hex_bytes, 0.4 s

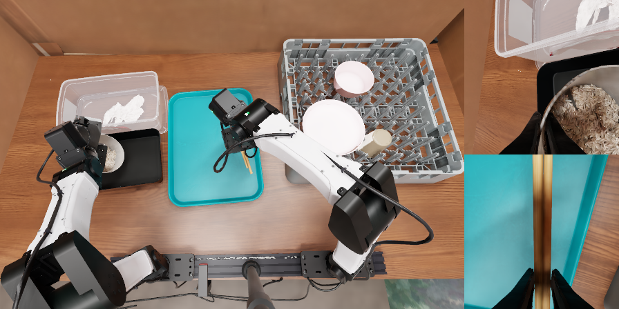R 19 670 272, -5 97 24, 96 -2 29, 13. L -433 665 249, -53 70 48, 82 57 7, 7. Camera 792, -1 95 33, 100 1 0

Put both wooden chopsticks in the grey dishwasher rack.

8299536347EB85181AFFF83A80E7EE95A7AB94EFFF
